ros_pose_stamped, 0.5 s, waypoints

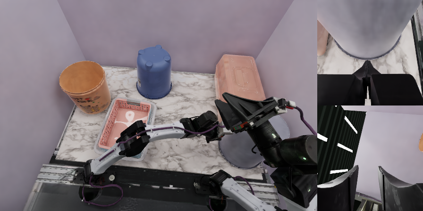R 124 -172 584, 78 55 28, 23 16 -96, 38. L 220 -321 111, -1 -90 -44, -100 1 0, 1. Camera -137 -14 939, 54 3 -84, 8 -100 2
right_pose: {position: {x: 0.1237, y: -0.1718, z: 0.5838}, orientation: {x: -0.531, y: 0.275, z: -0.370, w: 0.711}}
right_gripper: {position: 0.0375}
left_pose: {position: {x: 0.2196, y: -0.3215, z: 0.1111}, orientation: {x: 0.598, y: -0.602, z: 0.372, w: 0.375}}
left_gripper: {position: 0.0006}

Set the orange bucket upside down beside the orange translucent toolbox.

right_pose: {position: {x: 0.1238, y: -0.1717, z: 0.5835}, orientation: {x: -0.532, y: 0.275, z: -0.369, w: 0.710}}
right_gripper: {position: 0.0374}
left_pose: {position: {x: 0.2366, y: -0.2593, z: 0.1422}, orientation: {x: 0.669, y: -0.544, z: 0.383, w: 0.331}}
left_gripper: {position: 0.0028}
